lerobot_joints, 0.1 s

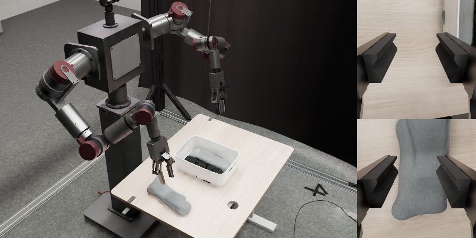R joints 140 -81 -104 -84 15 115 37, 432 -246 104, 27 -2 -96, -13 -99 -2, 42. L joints 31 62 -35 -111 -52 95 -83, 430 238 199, 32 -23 -92, -1 -97 24, 43. Camera 1203 -1302 1317, -46 69 -56, 83 56 0
{"right_j1.pos": 139.8, "right_j2.pos": -81.1, "right_j3.pos": -103.7, "right_j4.pos": -84.3, "right_j5.pos": 15.3, "right_j6.pos": 115.3, "right_j7.pos": 37.4, "right_grip.pos": 51, "left_j1.pos": 31.0, "left_j2.pos": 61.6, "left_j3.pos": -35.1, "left_j4.pos": -111.0, "left_j5.pos": -52.1, "left_j6.pos": 95.5, "left_j7.pos": -83.3, "left_grip.pos": 52}

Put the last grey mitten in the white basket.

{"right_j1.pos": 135.9, "right_j2.pos": -76.8, "right_j3.pos": -102.1, "right_j4.pos": -88.0, "right_j5.pos": 17.1, "right_j6.pos": 115.4, "right_j7.pos": 36.0, "right_grip.pos": 53, "left_j1.pos": 31.0, "left_j2.pos": 61.6, "left_j3.pos": -35.1, "left_j4.pos": -111.0, "left_j5.pos": -52.1, "left_j6.pos": 95.5, "left_j7.pos": -83.3, "left_grip.pos": 53}
